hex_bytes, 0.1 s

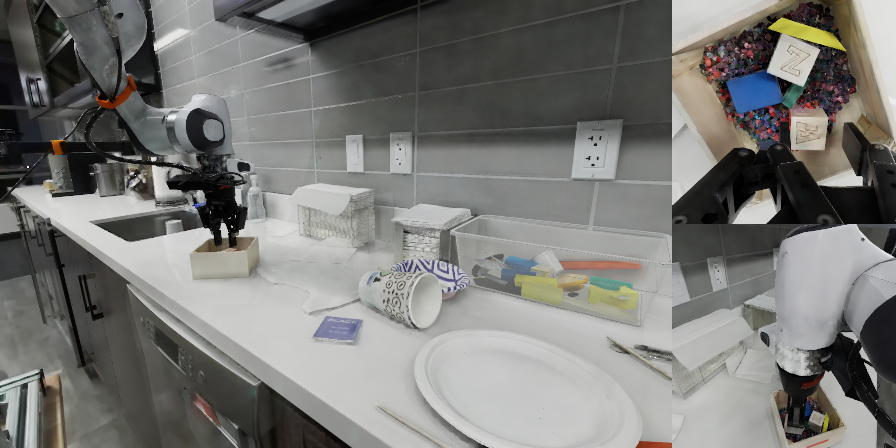R -289 233 824, 0 100 0, -92 0 39, 43. Camera 294, -1 23 97, 100 4 0

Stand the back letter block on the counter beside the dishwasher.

7FA7FE82B8007FE80C82F
